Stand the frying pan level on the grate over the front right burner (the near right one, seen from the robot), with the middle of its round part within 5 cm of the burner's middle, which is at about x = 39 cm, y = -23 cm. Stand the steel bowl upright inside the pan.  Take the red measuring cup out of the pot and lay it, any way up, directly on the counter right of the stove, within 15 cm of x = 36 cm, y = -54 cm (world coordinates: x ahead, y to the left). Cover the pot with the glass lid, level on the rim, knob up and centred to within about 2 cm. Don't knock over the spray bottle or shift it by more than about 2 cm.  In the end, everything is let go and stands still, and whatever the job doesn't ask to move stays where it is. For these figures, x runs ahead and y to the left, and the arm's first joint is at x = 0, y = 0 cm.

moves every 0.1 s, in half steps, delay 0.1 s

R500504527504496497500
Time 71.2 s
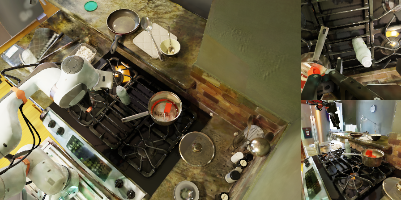C563 R445743381510597522432490573088e362680273

R499508555505490494500
R500512583508486493500
R498518600509484491500
R501520608511482492500
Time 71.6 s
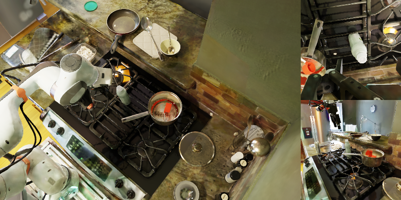C563 R444743387512596525429490570088e364679274

R502518611510482494500
R504514612510480494500
R505510615512480495500
R505504588509484496500
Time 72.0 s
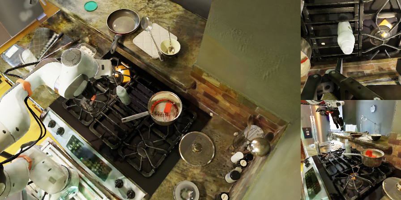C563 R444747401514594531424491564088e370677280

R505504588509484496500
R505504592510484494500
R501504604513482493500
R499504585509484496500
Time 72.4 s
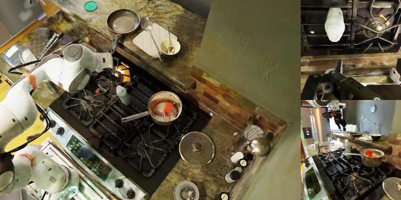C563 R444748413516592536419491558088e374675287

R500508588509484496500
R504506594509484496500
R504506607510482494500
R503504587509484496500
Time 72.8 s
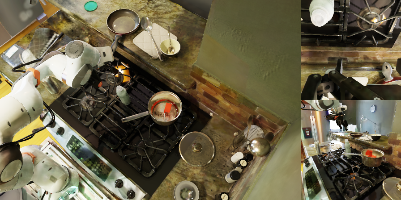C563 R444750424516590541415492552088e379674293

R503508591509484496500
R505508597510482494500
R504506607511482492500
R500504588509486496500
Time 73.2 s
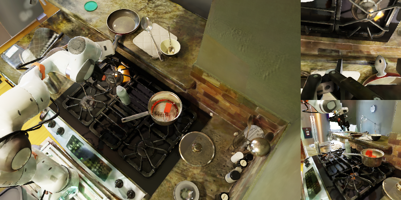C563 R444752435517588545412493546088e383674301

R503506591509484496500
R505506597510482494500
R504506607511482492500
R502506589510486494500
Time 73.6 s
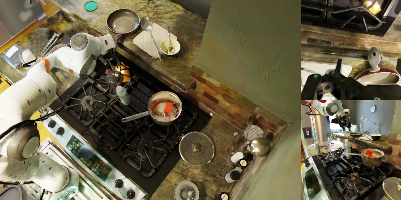C563 R444753446516585550408494540088e387674309

R502508593510484494500
R504508598511484492500
R505506606511482492500
R505504588508486493500
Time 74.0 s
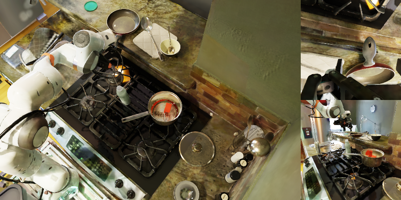C563 R444755458516582554406496534088e391676317

R504504585508486493500
R505502579508486493500
R505500574508486493500
R504500567507488495500
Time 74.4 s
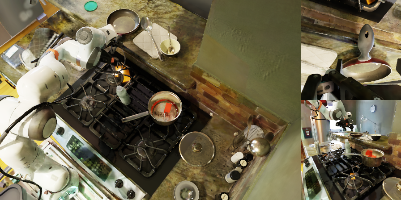C563 R444757468515580558404497528088e395679324

R504500558507490495500
R503498551506492496500
R502496544506492496500
R502496541506492496500
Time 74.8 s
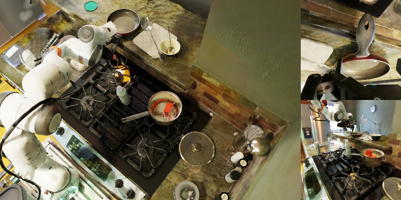C563 R444758474514579560403498525088e397681329

R502496539506492496500
R502496537506494496500
R502496537504494497500
R502494530504494497500
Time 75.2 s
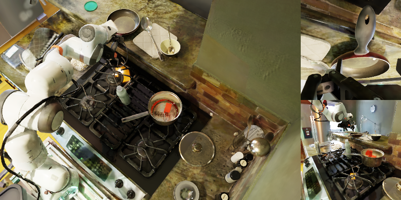C563 R444758477514578561403499523088e398682331

R503494526504494497500
R502494519
R501494516
R502494514
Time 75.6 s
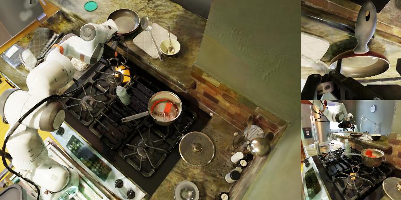C563 R444759479514578562402500522088e399683333

R502492514
R502494514
R502496510
R502500505
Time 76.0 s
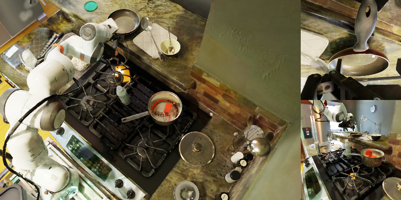C563 R444758480513577563402500521088e399683333

hold
hold
hold
hold
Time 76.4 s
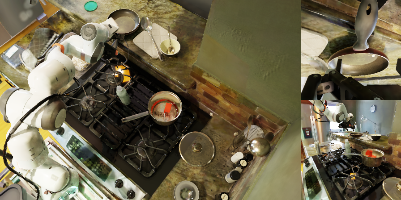C563 R444758481513577563402500520088e399684334

hold
R504528506500500500485
R506556514500500500485
R506556514500500500488
R508570524500500500488
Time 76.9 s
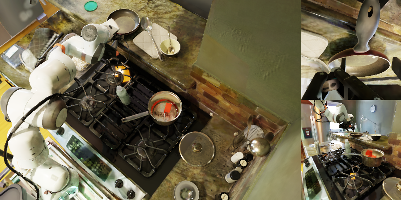C563 R445761481513577563402500520074e400685335

R510574534500500500491
R507556530500498500491
R506546532
R506534532
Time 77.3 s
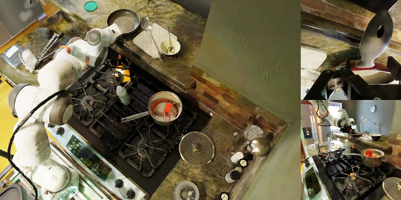C563 R446771485512577563402499520064e403688341

R506524528
R504518522
R502512519
R500508513
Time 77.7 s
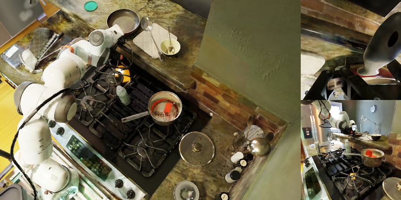C563 R447775488512577563402499520064e405691344

R497504510
R496502507
R496500507
R497500505
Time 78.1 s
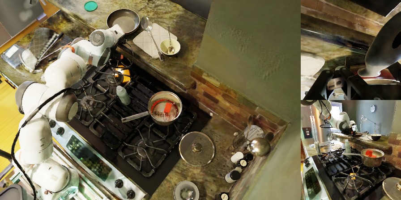C563 R447776489512577563402499520064e405692345

R495500504499500497460
R496502503499500497460
R499502502499500497460
R503502499499502497460
